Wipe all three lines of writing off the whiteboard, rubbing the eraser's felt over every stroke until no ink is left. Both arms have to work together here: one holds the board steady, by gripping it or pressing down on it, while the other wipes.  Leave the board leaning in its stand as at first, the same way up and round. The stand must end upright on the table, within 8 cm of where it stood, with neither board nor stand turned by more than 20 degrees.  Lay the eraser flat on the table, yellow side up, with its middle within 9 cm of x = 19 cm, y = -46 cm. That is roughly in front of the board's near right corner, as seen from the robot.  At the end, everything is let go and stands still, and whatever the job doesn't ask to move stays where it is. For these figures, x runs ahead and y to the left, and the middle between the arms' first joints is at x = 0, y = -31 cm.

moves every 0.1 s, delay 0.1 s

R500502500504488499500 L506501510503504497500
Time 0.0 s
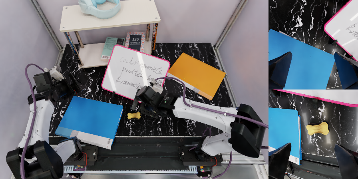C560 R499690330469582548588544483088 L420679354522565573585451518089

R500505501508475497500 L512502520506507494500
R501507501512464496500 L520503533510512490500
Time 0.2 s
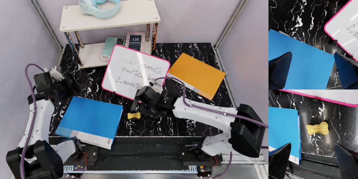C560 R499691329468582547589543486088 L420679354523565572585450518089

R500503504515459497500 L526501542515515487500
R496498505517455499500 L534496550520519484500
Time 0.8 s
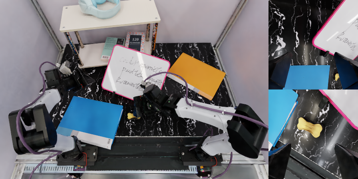C560 R501696329450579536584534542088 L430688371548549572574433496089

R494500503519451499500 L534473550527520484500
R495504502518451499500 L530468548527519485500
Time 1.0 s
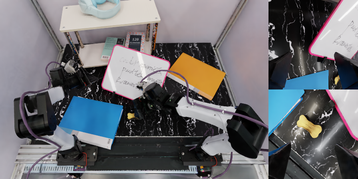C560 R501696330444577531574529561088 L434691377558541571568428487089

R496507501517451498500 L528466545526518487500
R496506501517450498500 L525468538524516488500
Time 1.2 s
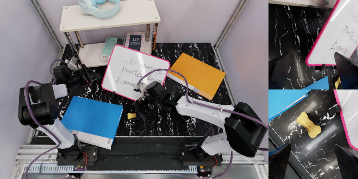C560 R502698330440577523559523577088 L438691384565531570561425476089

R495503502517450499500 L524470533521515489500
R494500502517450499500 L522473527519514491500
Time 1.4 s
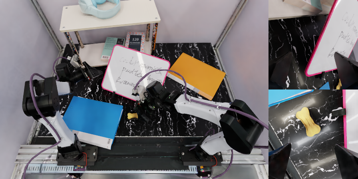C560 R502700330438577515541516590088 L440690390570522568555423467089

R495499502517451499500 L520475523517513492500
R496499500512463500500 L515477515514510495500
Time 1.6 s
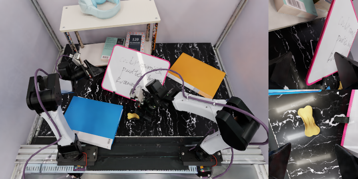C560 R502701330437577507521508597088 L443689394574515566550423460089

R497498499507475501500 L511478508511507497500
R498497499503486502500 L508480503508505498500
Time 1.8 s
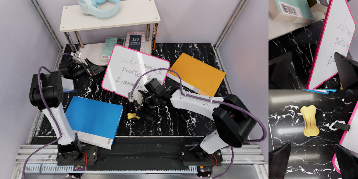C560 R501701330438578501503502600088 L444689396576510564547424456089

R497495500501492502500 L507482503507504499500
R496494501500495503500 L506484502506504499500
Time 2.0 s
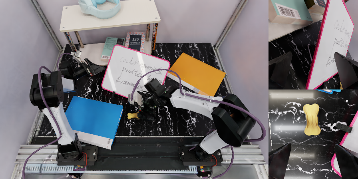C560 R502702330438578498497500600088 L444688396577508563546424454089

R496494502500497503500 L506486502505504499500
R496495502500498503500 L505488502505504500500
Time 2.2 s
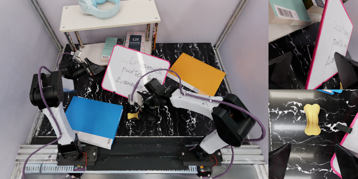C560 R502701330438578497495500600088 L445686396577507563545424453089

R498497500 L504491502503502500500
R498499499 L502496501
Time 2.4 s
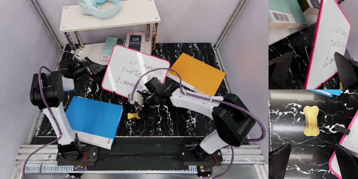C560 R501700330436577497494499600088 L446684397579505561544426450089

hold
hold
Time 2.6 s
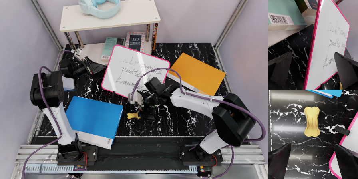C560 R501700330436577496494500600088 L446684397579505561544426449089

hold
hold
R493507500500501499486 L505501504500507500485
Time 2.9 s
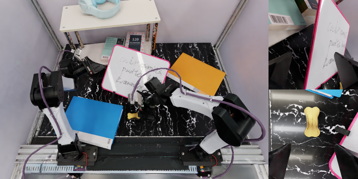C560 R501700330436577496493500600088 L446684397579505561544426449089

R486515499500501499486 L510501507500515500485
R480520499500501500477 L515502511499522500474
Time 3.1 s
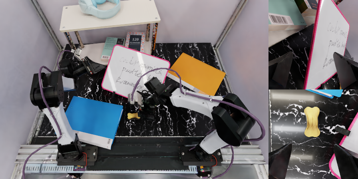C560 R501701330436577495493500600080 L446683398580504560543427447080

R478520500501501500487 L519505509498525500484
R483513503502502501491 L515510502494519499489
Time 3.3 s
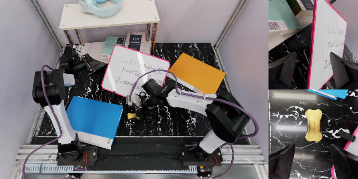C560 R498705329437577493492503600067 L448681401586503551538429440065

R486510505503503501492 L512515497493518500485
R487508506504504501493 L510516496493517500486
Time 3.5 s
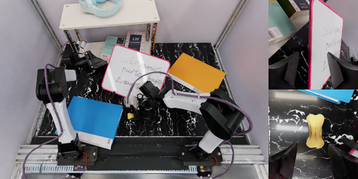C560 R496707328437577492492503600062 L451681403591502542531429437057

R487508505504503501495 L510513499495516500489
R489509504503503500500 L510513498495512500494
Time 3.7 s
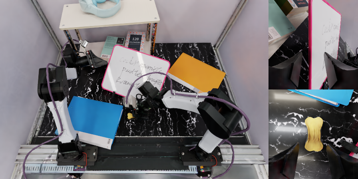C560 R494708329436577493492503600056 L452681403593503535527428436046

R491509504503503500500 L510513496495508500495
R492508504503503499500 L508513496495505500500
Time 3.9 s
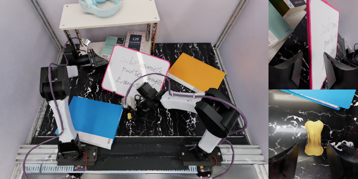C560 R492710329436577493492502600056 L454681404595503530523428434042

R493506504503503500500 L505512498496503500500
R493506504503503499500 L505511499497502500500
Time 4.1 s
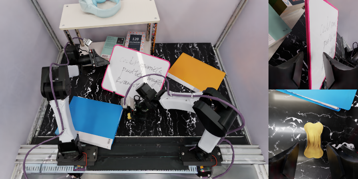C560 R492711328436577493492502600056 L456682403596503528521427435041

R492505504503503500500 L505511500497501500500
R493504504503503500500 L504511500497501500500
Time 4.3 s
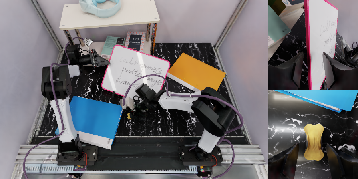C560 R491712328436577493492502600056 L456682403596503527521427435041

R495502504503503500500 L503510501
R496500505503503500500 L501509501
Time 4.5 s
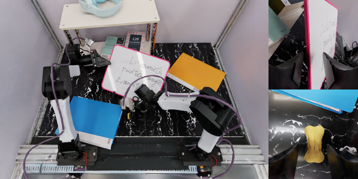C560 R490713328436577493492502600056 L457682403596503526520427435041

R497500505503503500500 L499508501
R498500505502503500500 L499508501
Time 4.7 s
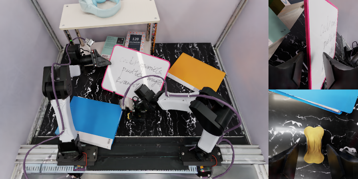C560 R490713328436577493492502600056 L457682403597503526520427435041

R498500504502502499500 L499508501
R498501503 L499508500
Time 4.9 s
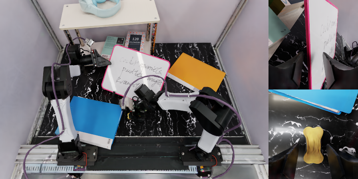C560 R490713329436577494493502600056 L457683403597503526520427435041

R499501502 L499506500
L499504500
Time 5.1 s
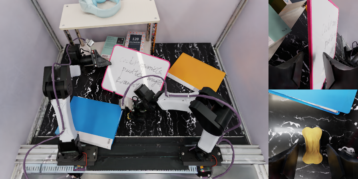C560 R490713329436577495494501600056 L457684403597504526520426436041

L499502500
hold
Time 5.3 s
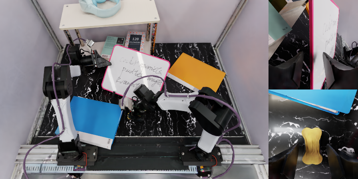C560 R490713329437577496494500600056 L457684403597504526520425437041

hold
hold
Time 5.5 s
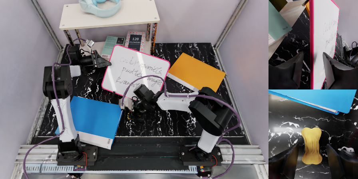C560 R490713329437577496494500600056 L457684403597504526520425437041

hold
R500499500500500501460 L499499500500499500460
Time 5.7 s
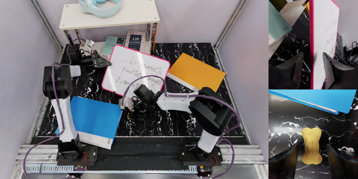C560 R490713329437577496494500600056 L457685403597504526520425436041

R499499500500500501460 L499499500500499500460
R499499500500500501460 L499500500500499500473
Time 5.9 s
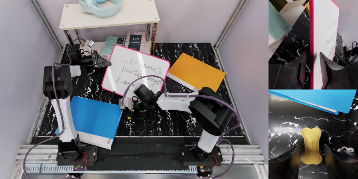C560 R489713329437577496494500600034 L458684403597504526520425437019

R500500499500500500479 L499500501501499500489
R500500499500500500479 L499500501501499500489
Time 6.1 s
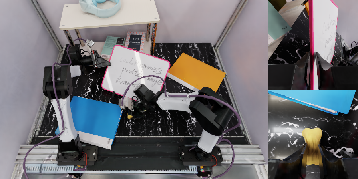C560 R489713330436577496494500600021 L458684403597504525520425437012

R500500499500500500479 L499500501501499500489
hold
hold
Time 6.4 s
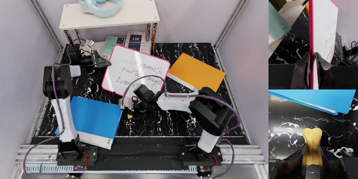C560 R489713330436577496494500600021 L458684403597504525520425437012

R500490501
R500481503
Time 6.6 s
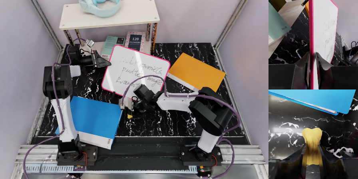C560 R489713330436577497495500600021 L458684403597504525519425437012

R499467508505511502490
R498455512510522504490
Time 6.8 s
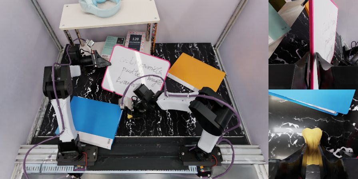C560 R489712330437577497495500600021 L458684403597504525519425436012

R498447517514532506490
R498447521517537507490
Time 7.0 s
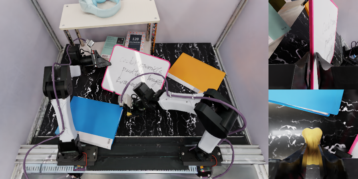C560 R488705332435576506504496600021 L458684403597504525519425436012

R499454529517541507490
R502461535516544506490
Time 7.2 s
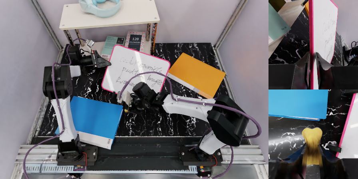C560 R486696333434571522519488597021 L458684403597503525519425436012

R503463541517546507490
R501458546519546508490
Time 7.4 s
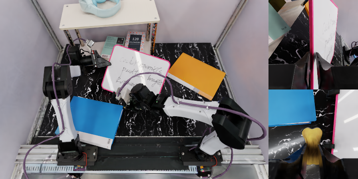C560 R486693336438569537536483592021 L457684403597503525519425436012

R497450552521547510490
R495451554522547511490
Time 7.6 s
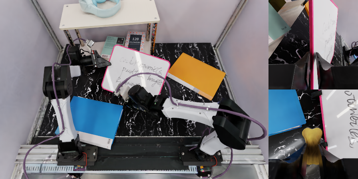C560 R486690340444566550549478584021 L457684403597503525519425436012

R498460553521546509490
R503468550520545507490
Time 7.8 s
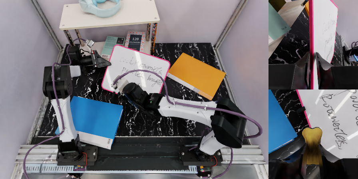C560 R482680349454555569569473567021 L457684403597503525519425436012

R506472546518542506490
R507471542518539506490
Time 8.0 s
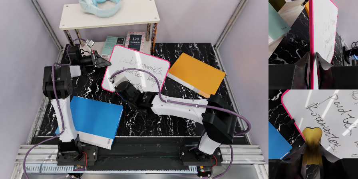C560 R481677355467548581581471551021 L457684403597503525519425436012

R509475535516534505490
R510479529514530504490
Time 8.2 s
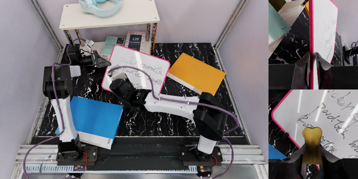C560 R480673362479541589589472535021 L457684403597503525519425436012

R512487518509522501490
R513492510506515499490
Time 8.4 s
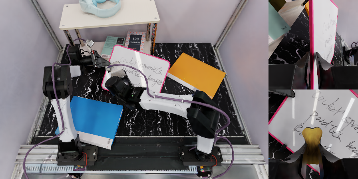C560 R479670366488535593594473522021 L457684403597504525519425436012

R513495503504510498490
R512497502503507497490
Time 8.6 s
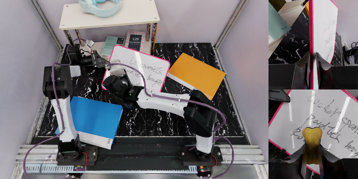C560 R480670367493533594595474517021 L457684403597504525519425436012

R510497501502506497490
R509498501502505497490
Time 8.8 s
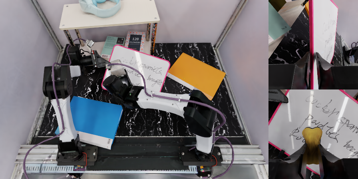C560 R480669367494533594595473515021 L457684403597504525519425436012

R507498501501504497490
R504499501501503498490
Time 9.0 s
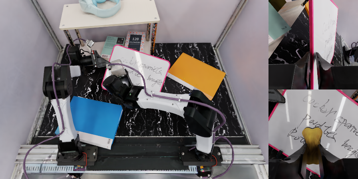C560 R482669367497532595595472512021 L457684403597504525519425436012

R502499500
hold
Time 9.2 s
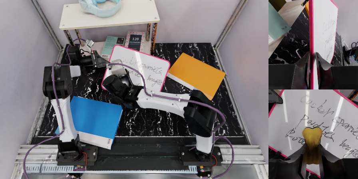C560 R482669368499531595595471511021 L457684403597504525519425436012

hold
hold
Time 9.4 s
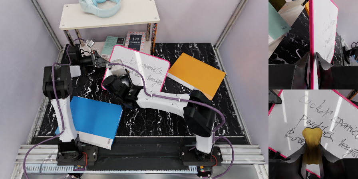C560 R483669367500531595595471510021 L457684403597504525519425436012

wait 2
R496501511
R493502522
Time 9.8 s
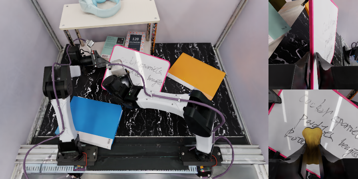C560 R483669367500531595595471510021 L457684403597504525519425436012

R488503540
R486504553499498500490
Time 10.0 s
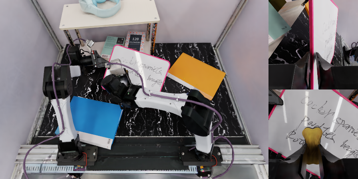C560 R481669369500531595595471509021 L457684403597504525519425436012

R484504567499497501490
R480503572499496501490
